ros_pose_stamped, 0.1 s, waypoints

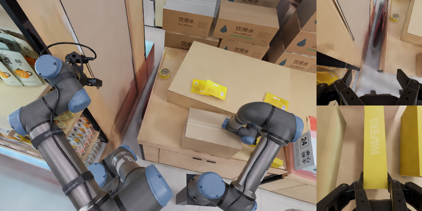R 407 -778 68, -11 -43 -90, -97 25 0, 42. L 380 331 702, 48 -3 -88, -2 -100 2, 88. Camera -129 -18 1364, 53 2 -85, 6 -100 2
right_pose: {position: {x: 0.4065, y: -0.7781, z: 0.0682}, orientation: {x: 0.598, y: -0.769, z: 0.139, w: 0.177}}
right_gripper: {position: 0.0415}
left_pose: {position: {x: 0.3798, y: 0.3306, z: 0.7020}, orientation: {x: 0.968, y: -0.005, z: 0.249, w: 0.012}}
left_gripper: {position: 0.0876}

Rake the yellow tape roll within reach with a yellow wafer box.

right_pose: {position: {x: 0.4065, y: -0.7780, z: 0.0681}, orientation: {x: 0.600, y: -0.767, z: 0.140, w: 0.176}}
right_gripper: {position: 0.0024}
